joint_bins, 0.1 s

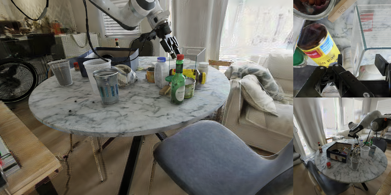R joints -9 60 -10 -57 -26 126 84, 779 -311 120, 6 -52 -85, 99 12 0, 62. Camera 94 -646 275, 70 55 -46, 60 -80 -4

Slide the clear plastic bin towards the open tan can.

128 129 128 130 128 127 128 62
